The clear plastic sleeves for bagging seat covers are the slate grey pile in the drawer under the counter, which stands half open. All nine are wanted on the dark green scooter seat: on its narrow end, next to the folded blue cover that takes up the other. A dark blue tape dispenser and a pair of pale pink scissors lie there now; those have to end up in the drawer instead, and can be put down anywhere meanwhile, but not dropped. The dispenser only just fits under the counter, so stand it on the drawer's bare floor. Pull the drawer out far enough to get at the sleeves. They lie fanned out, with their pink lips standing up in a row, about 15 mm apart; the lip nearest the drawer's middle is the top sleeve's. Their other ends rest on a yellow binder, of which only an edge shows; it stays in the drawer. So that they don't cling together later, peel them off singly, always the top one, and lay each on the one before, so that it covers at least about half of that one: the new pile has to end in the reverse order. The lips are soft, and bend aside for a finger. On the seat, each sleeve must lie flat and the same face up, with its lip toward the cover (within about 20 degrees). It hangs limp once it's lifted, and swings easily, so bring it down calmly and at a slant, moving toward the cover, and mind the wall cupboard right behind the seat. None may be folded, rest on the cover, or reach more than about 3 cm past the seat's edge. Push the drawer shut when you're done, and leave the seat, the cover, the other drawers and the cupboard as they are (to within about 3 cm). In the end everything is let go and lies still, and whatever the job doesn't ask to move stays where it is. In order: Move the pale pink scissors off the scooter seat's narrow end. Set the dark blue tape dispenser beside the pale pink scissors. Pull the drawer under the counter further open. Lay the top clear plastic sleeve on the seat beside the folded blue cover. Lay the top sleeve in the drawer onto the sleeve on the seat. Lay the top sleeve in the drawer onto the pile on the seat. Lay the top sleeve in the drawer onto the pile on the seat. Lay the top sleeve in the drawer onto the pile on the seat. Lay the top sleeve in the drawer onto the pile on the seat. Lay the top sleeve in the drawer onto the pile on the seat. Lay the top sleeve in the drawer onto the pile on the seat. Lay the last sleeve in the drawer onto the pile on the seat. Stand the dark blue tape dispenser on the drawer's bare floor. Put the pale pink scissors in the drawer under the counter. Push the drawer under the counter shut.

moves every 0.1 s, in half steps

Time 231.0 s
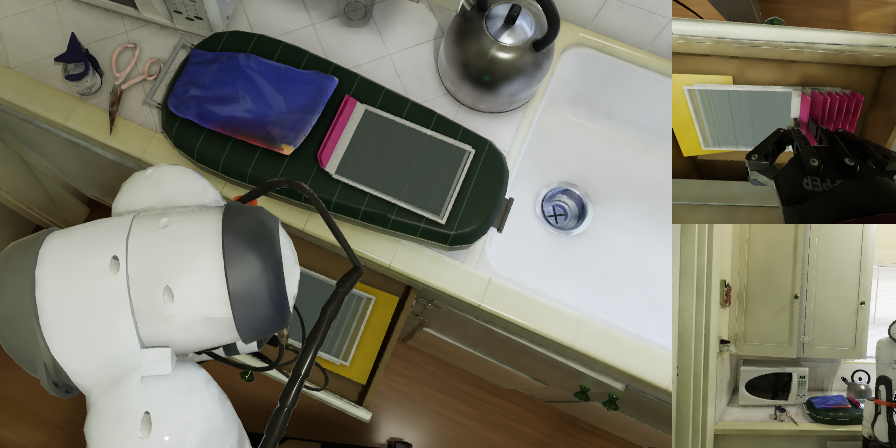C574 R462784296500600500406500534025e466615268

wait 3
R499496498
R499496498
R499496498
R499496498
R499496498
R499496498
R499496498
R499496498500500500475
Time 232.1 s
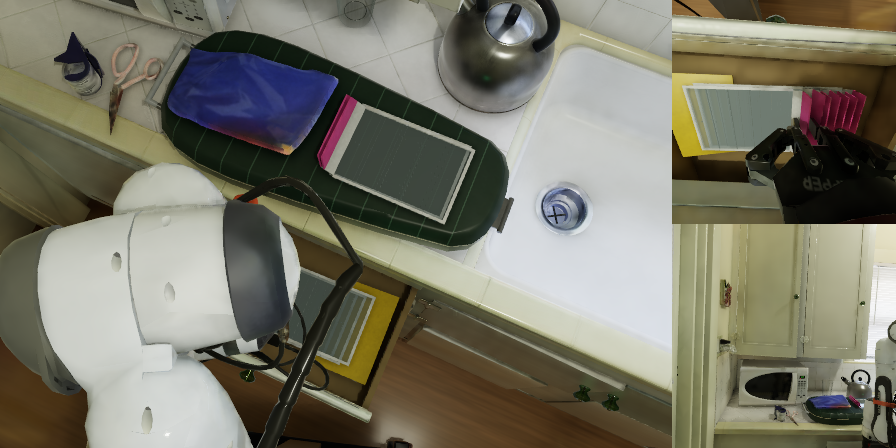C574 R463784296500600500406500534024e466616268

R499496498500500500475
R499496498500500500477
R499496498500500500487
R499496498
hold
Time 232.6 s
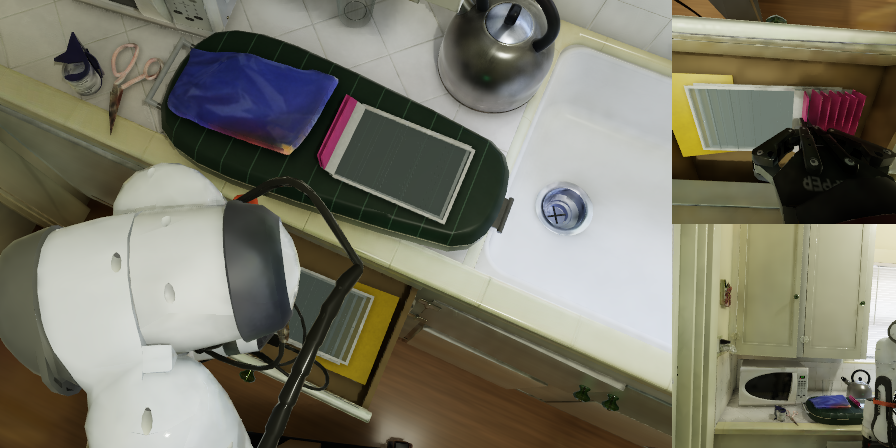C574 R463784296500600500406500534003e466616268

hold
hold
hold
hold
hold
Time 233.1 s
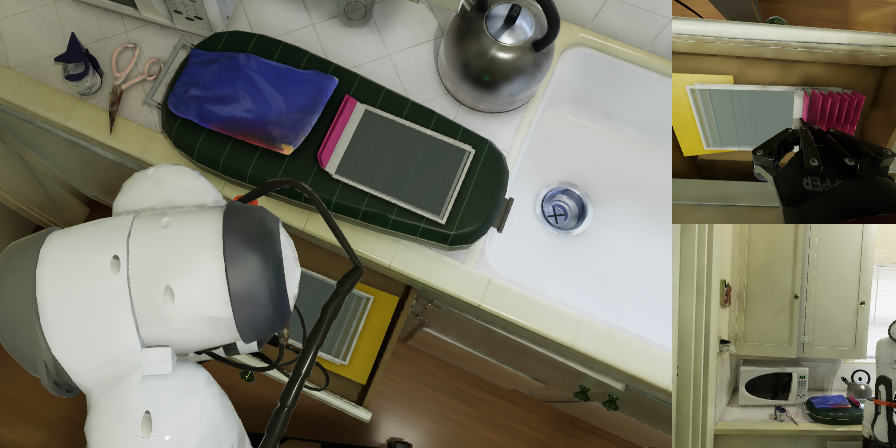C574 R463783295500600500406500534003e466615267

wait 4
R503482498
R507462496
R521422492
R534388487
R551366484
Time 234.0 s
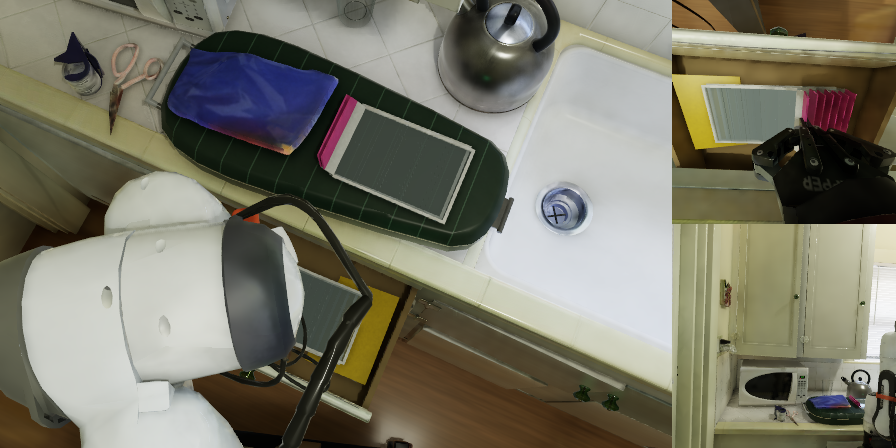C574 R464775295500600500406500534003e468608260

R562356480
R569356476
R570358473
R567362472500498500496
R563362472
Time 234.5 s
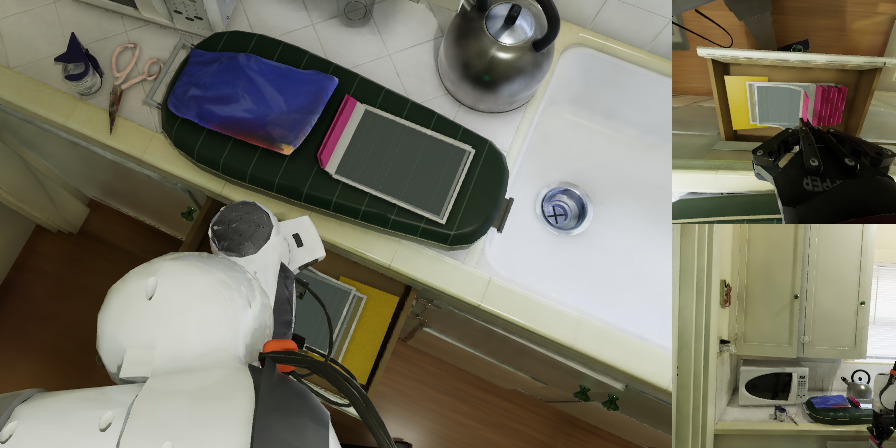C574 R475752292500600499406500535003e475592233

R561364473
R562364475503500501496
R565364476
R567364477
R570364477
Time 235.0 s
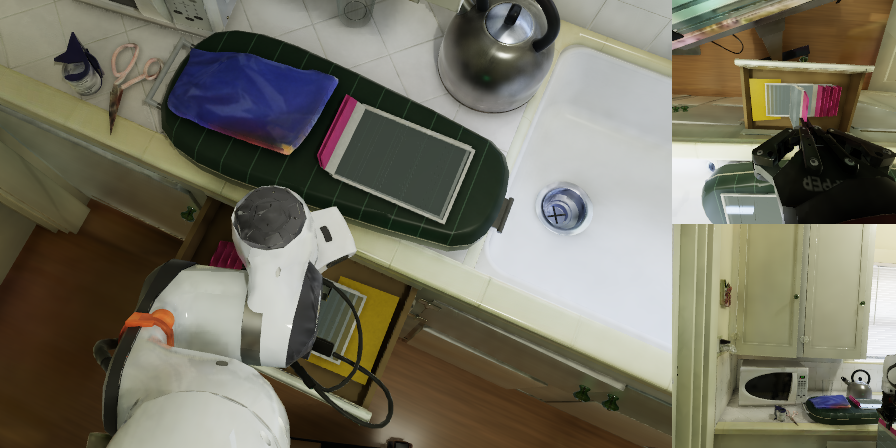C574 R484729288498600498406499535003e477587201

R571366479505500497496
R572366481
R576364483
R577364485
R580362486
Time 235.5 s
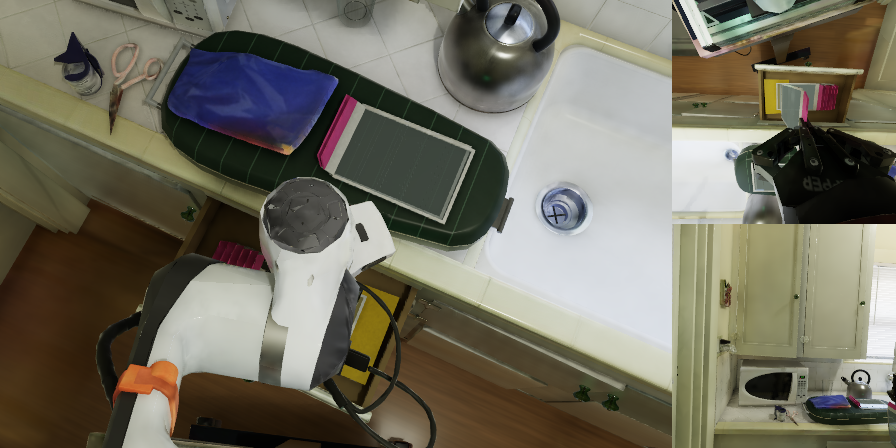C574 R493707284498600500406498535003e475593176

R582364489501502495496
R585366492
R595372500
R604378506
R617392517
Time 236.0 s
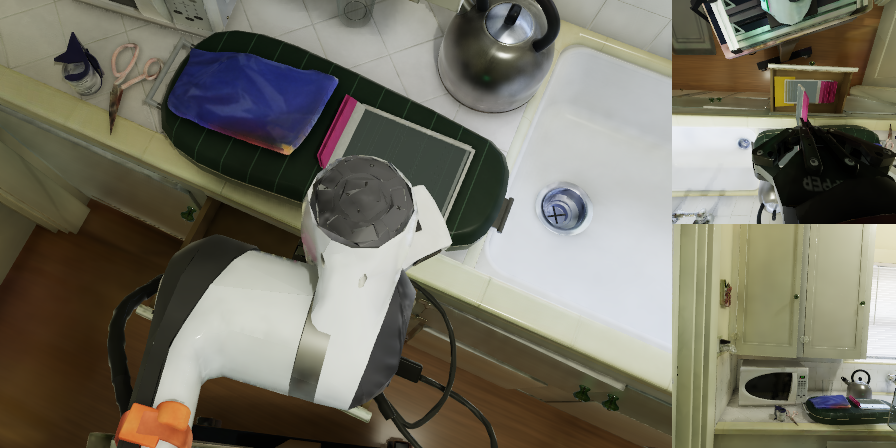C574 R505685282498600502407498536003e474597167

R625404527
R628426536495502496496
R628446543494504497496
R613464543491502496497
R612476548490502494496
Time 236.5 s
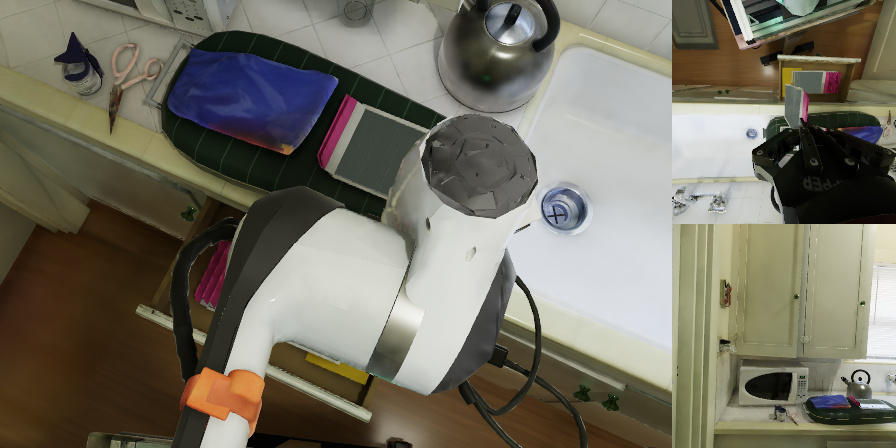C574 R521674287497600504407496536003e476594174

R615482553490502494497
R608484550491502493497
R614488556491502493497
R616490559494502494497
R609492559494500494497
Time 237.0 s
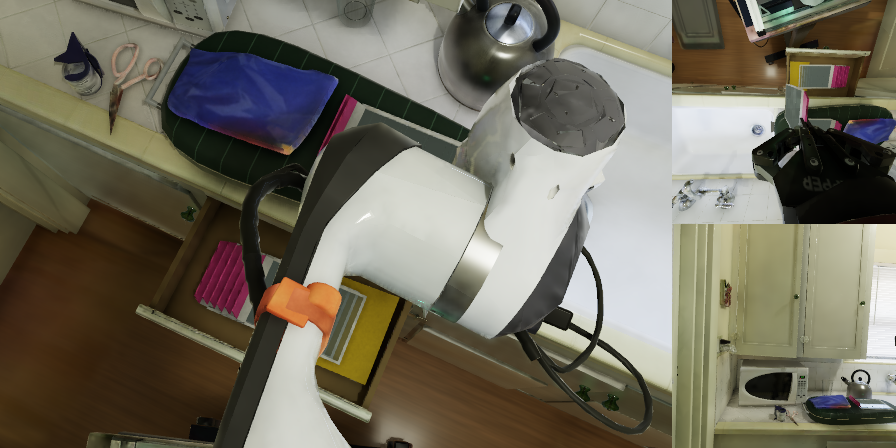C574 R534673294498600501407498537003e480589187

R610494565497500495497
R610494570
R601496569
R604496571
R607498576
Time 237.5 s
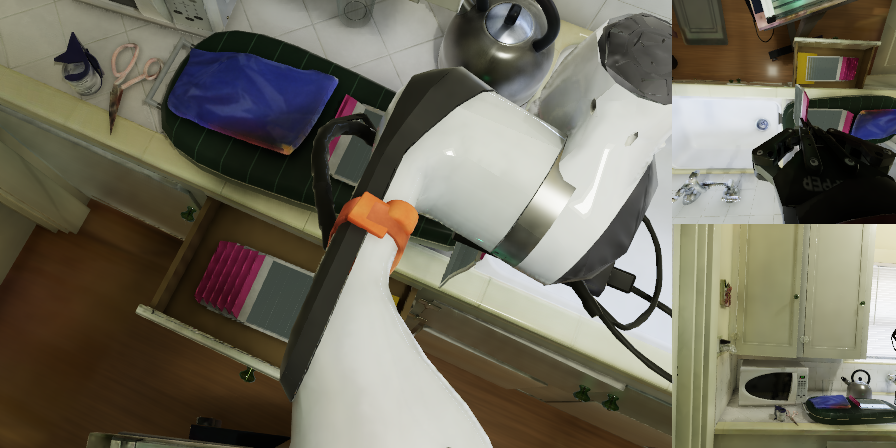C574 R548673302498600501407498536003e484587201

R600498571
R584510583497502495497
R565522594497502495497
R550526593497502495497
R519532584497500495497
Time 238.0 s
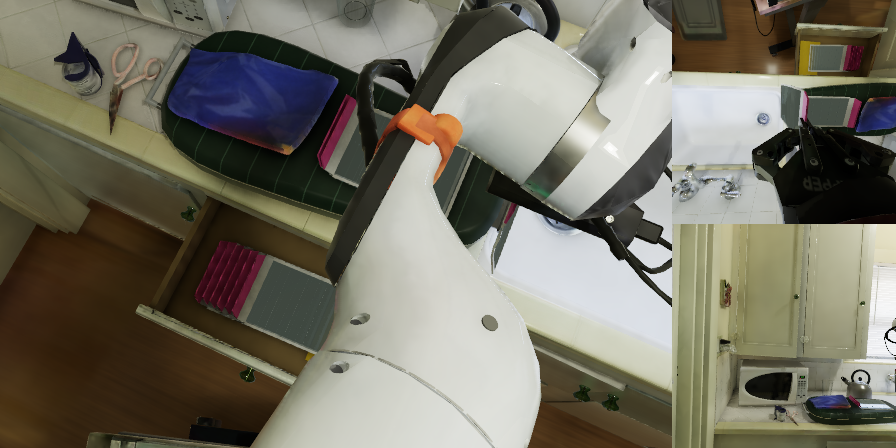C574 R555676314497600501407497537003e487588216

R494536573499500494497
R472536567499500494497
R481524551500504493497
R475530545501506495497
R469540542501506495497
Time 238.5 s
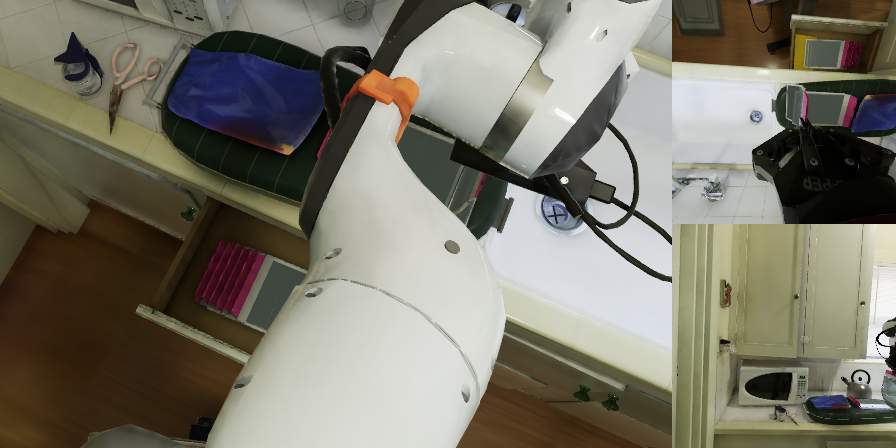C574 R546681323498600499406498534003e487589222

R460550542501506495497
R473542537501506495497
R471546538501506495497
R469550539501508495497
R463558543501508495497
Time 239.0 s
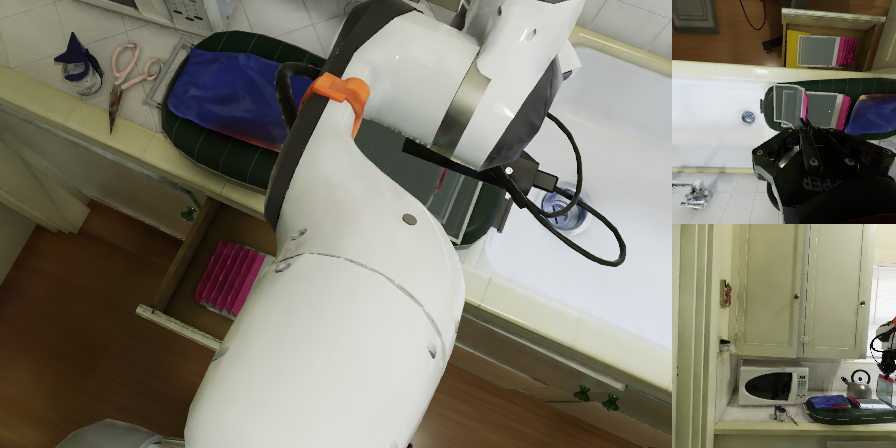C574 R536689328498600499406498534003e485589224

R473550537501506495496
R471554538500506496497
R468558540501506497496
R463566543502506496496
R473556537502506496496
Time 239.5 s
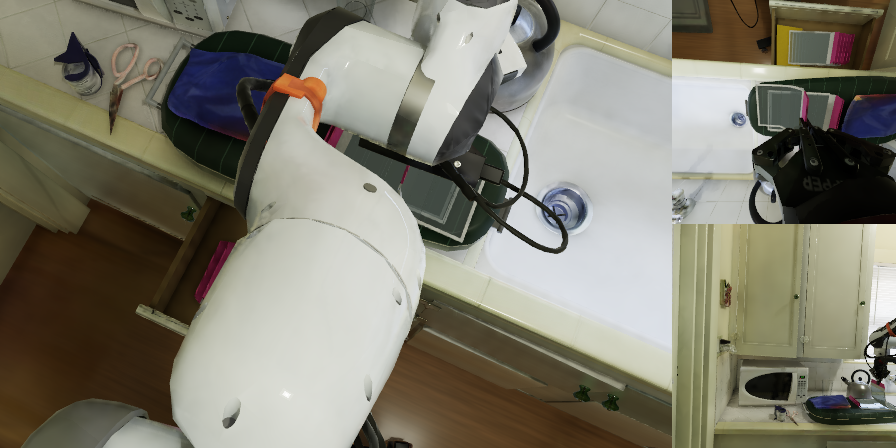C574 R525698332498600499406498534003e484590228

R471560538501506495496
R468560540501506495496
R461566544502506496496
R471556538502506496497
R470560541501506497497
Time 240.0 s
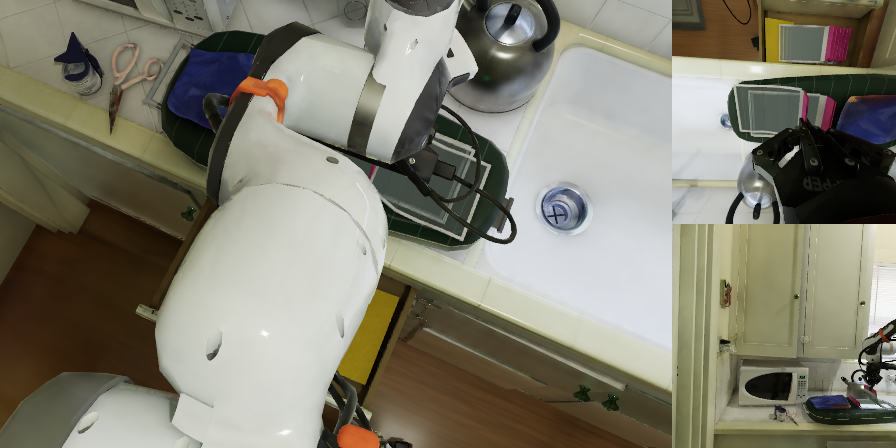C574 R515708337498600499406499534003e482592234

R469564542500506496497
R464568545502506496497
R470560541502506496497
R474556539502506496497
R480548533501506497497
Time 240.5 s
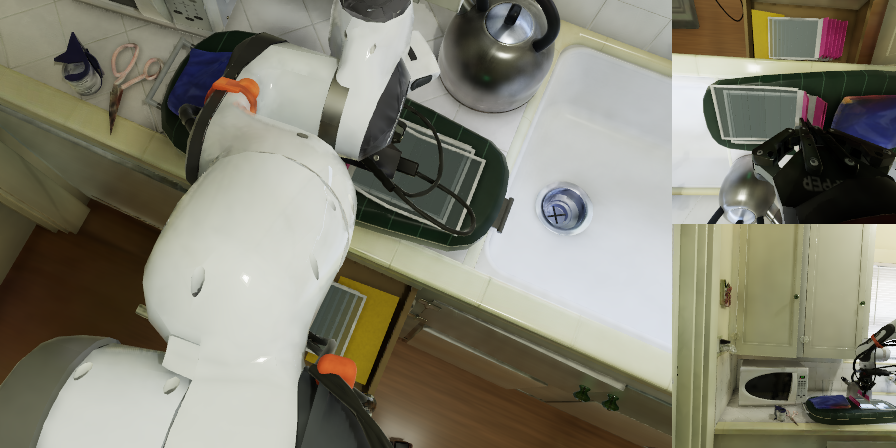C574 R506717341498600499406499535003e480594240

R484544532501504497497
R488538530501504497497
R492534530502506496497
R497530530502506496497
R498528529501506497497
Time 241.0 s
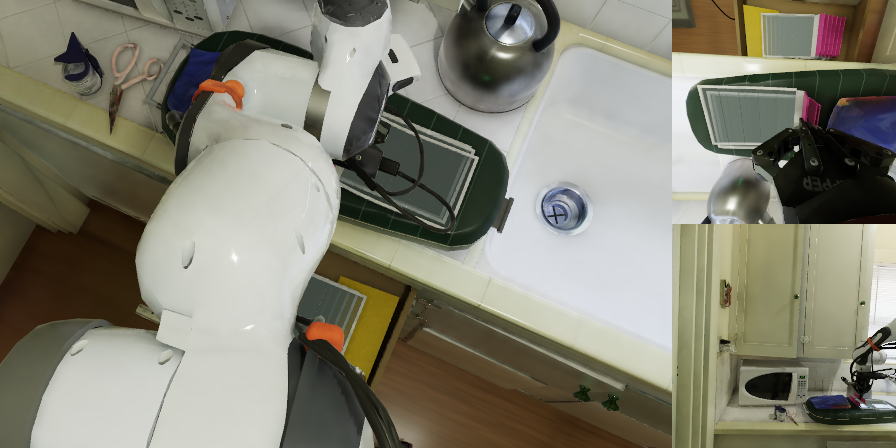C574 R501721343499600499406499535003e479595243

R500528528
R500528528
R499528531
R503524528
R506520526
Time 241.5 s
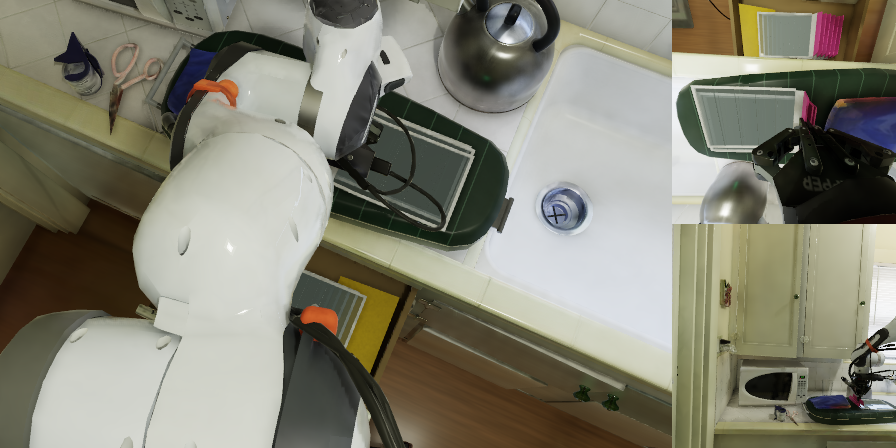C574 R499724344498600499406499535003e478596245

R510516524
R511514523
R511514523
R510512522
R510510517
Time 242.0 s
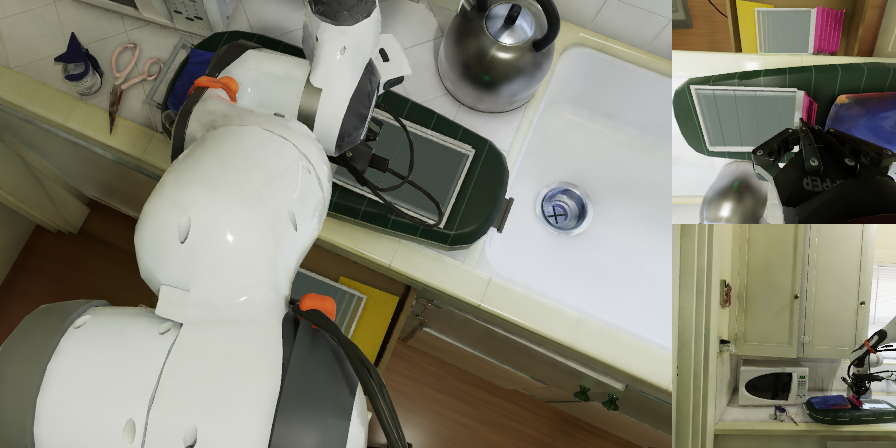C574 R500725346499600499407499537003e478597246

R508506509
R506502503
R504500500
R505498497
R504498495
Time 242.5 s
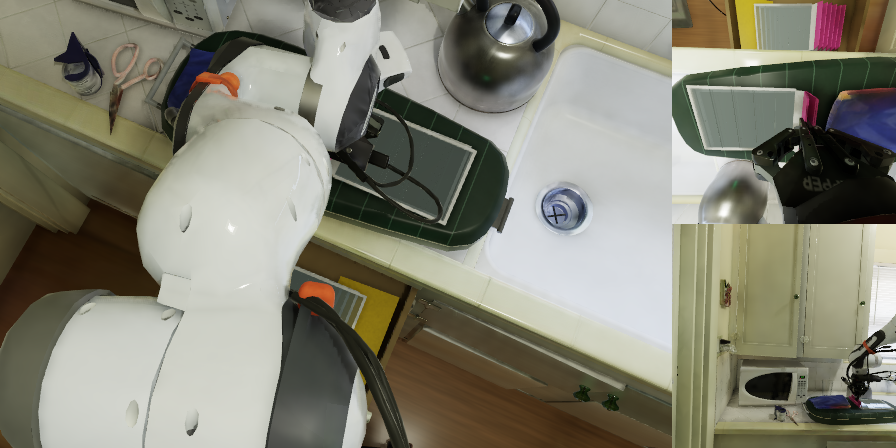C574 R500726347500600500407500537003e478598248

R504498495
R502498496
R502498496
R502498496
R500498496
R500498496
R500498496
R500498496
R500496496500498500522
R500496496500498500522
R498478492500498500520
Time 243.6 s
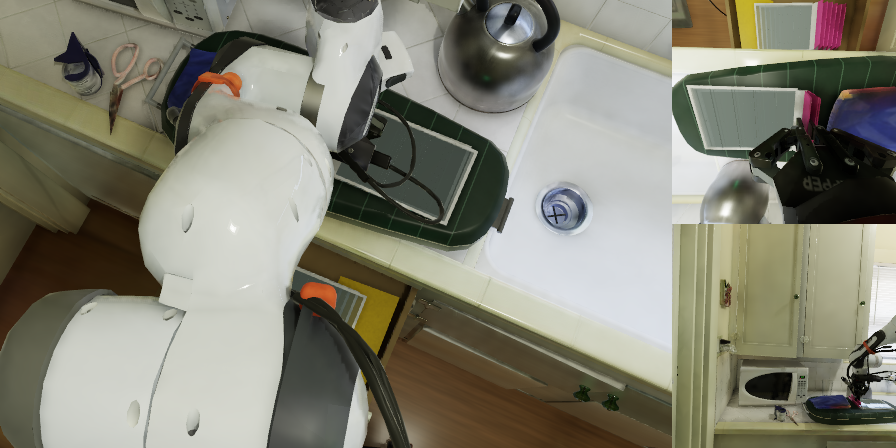C574 R501726347500600500407500538018e478598247

R495458491500498500511
R477446469
R461442446499498498500
R453448432
R439468420
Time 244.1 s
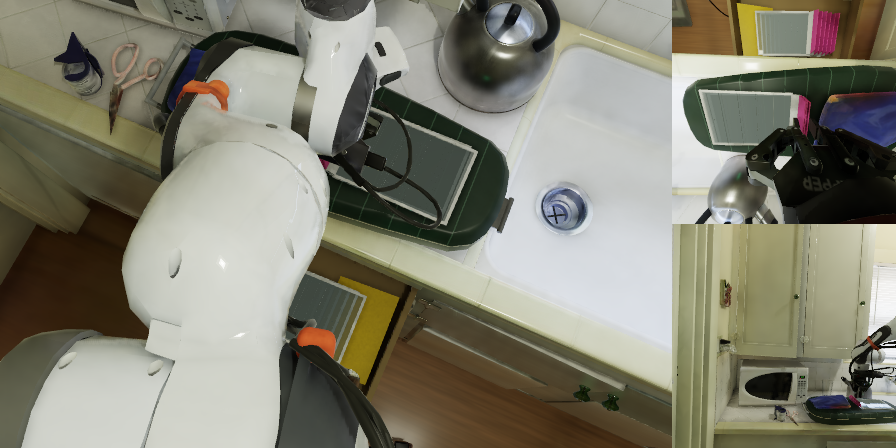C574 R497718344500600502407499537025e478594240

R432486412495500496500
R427500408497500495500
R444504428
R443506431
R445506430
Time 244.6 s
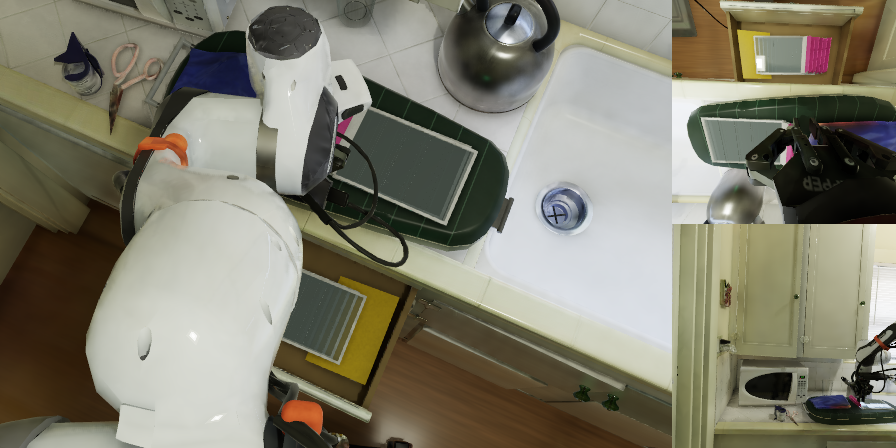C574 R487718331501600500407501536025e478590229

R439506424501500495500
R448504440
R445504437
R444506436
R439510427502500496500
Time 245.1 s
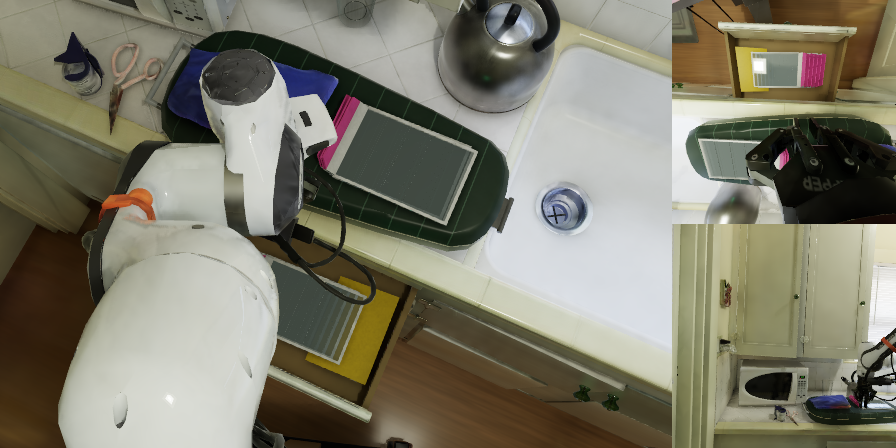C574 R477720319502600499407502536025e478588221

R452506442
R451514441504500495500
R451524441504500495500
R444534433503500494500
R455528447
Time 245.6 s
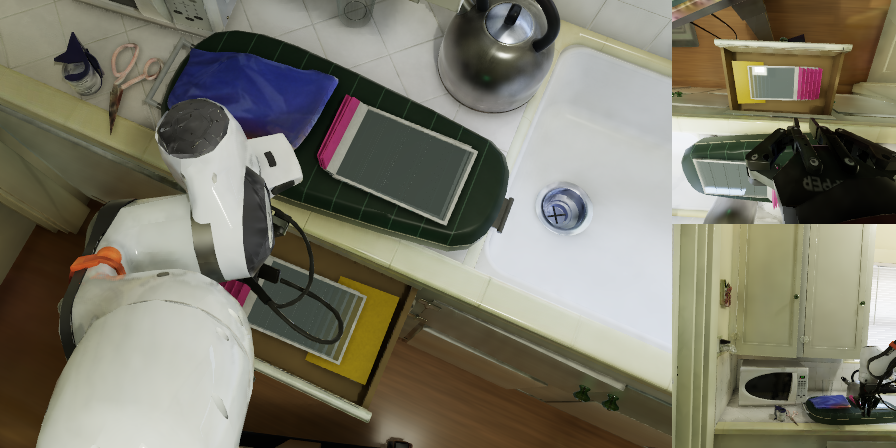C574 R468725308504600499406504535025e477587216

R459538454
R464550458503500501500
R463564457
R471556466
R474568476
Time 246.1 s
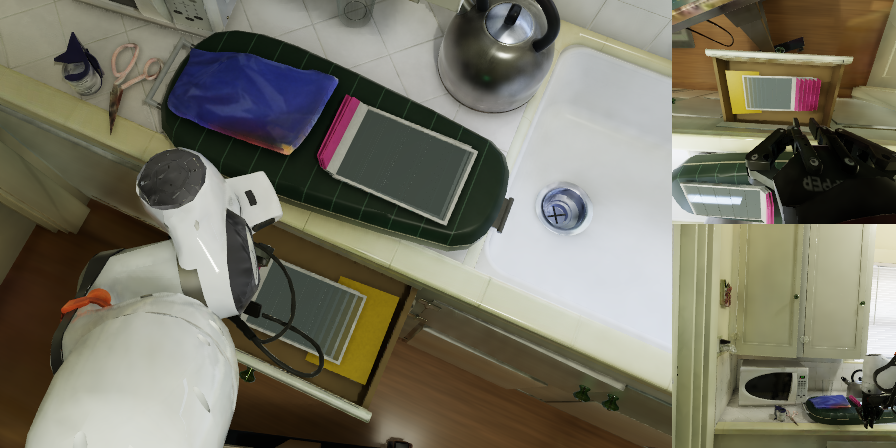C574 R462733300503600501406503535025e476588217

R478580485498502501500
R480596489
R482582492
R483588494497502502500
R485592497
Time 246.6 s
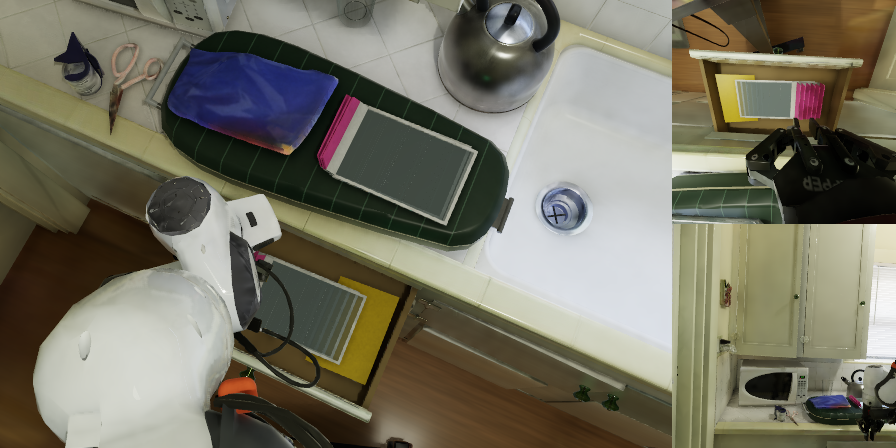C574 R461746297502600501406502535025e472590229

R486602499498502504500
R487584501
R489590502
R491594508499498503500
R493592509
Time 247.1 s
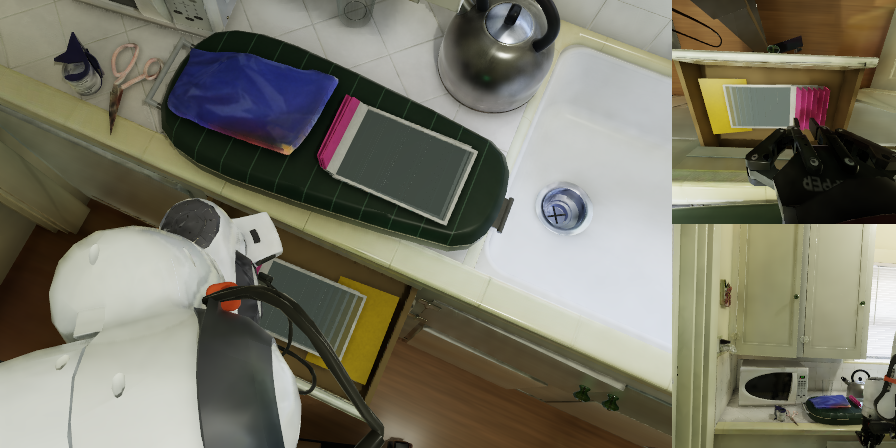C574 R459760296501600501407500536025e468597244

R495598507
R496598509
R494592510
R493570511
R493560511
